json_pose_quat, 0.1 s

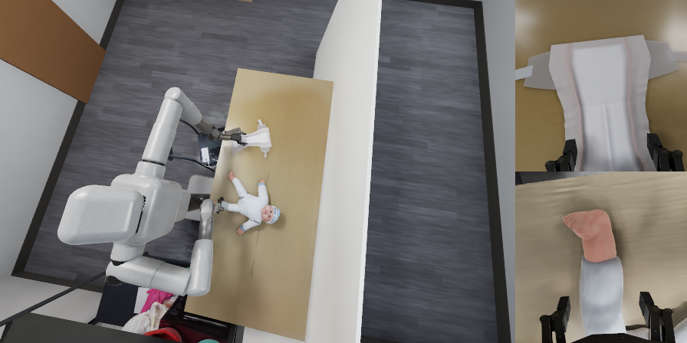R 225 19 83, 0 0 -100, 9 100 0, 72. L 306 545 48, 79 24 -57, 28 -96 -1, 71. Camera 474 131 1166, -3 15 -99, 99 16 0
{"right": {"position": [0.225, 0.019, 0.083], "rotation": [0.002, 0.045, 0.999, 0.000], "gripper": 0.072}, "left": {"position": [0.306, 0.545, 0.048], "rotation": [0.072, -0.876, -0.123, -0.460], "gripper": 0.071}}

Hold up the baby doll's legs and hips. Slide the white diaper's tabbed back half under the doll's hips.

{"right": {"position": [0.225, 0.017, 0.071], "rotation": [0.003, 0.042, 0.999, -0.001]}, "left": {"position": [0.306, 0.546, 0.041], "rotation": [0.071, -0.876, -0.129, -0.460], "gripper": 0.072}}
